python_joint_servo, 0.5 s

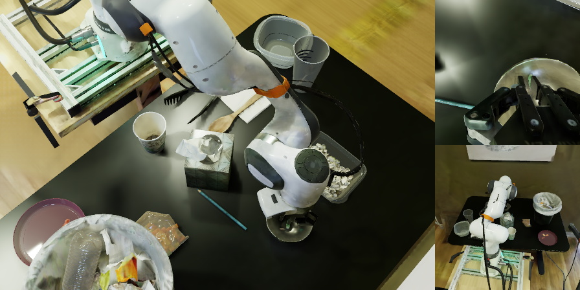R joints -10 55 13 -88 -15 139 76, 686 16 26, -3 1 -100, 92 38 -2, 18. Camera 863 -366 1168, -35 30 -89, 64 77 0
arm.servo_j([-0.176, 0.968, 0.225, -1.528, -0.268, 2.428, 1.333])
arm.gripper.move(0.018)

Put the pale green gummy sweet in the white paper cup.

arm.servo_j([-0.152, 1.020, 0.201, -1.470, -0.291, 2.451, 1.337])
